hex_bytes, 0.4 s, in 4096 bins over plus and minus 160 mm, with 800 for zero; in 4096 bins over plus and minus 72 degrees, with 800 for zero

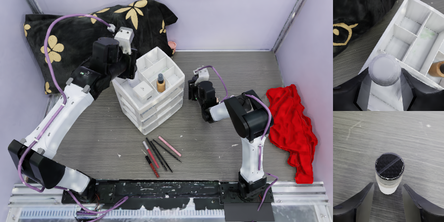R 122 928 656, -19 34 92, 98 -1 21, 42. L -142 653 559, 27 50 82, 95 0 -32, 41. Camera 966, -1 87 49, 100 1 0

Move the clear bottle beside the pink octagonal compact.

88180882F80581F81082E800800800800800800FFF
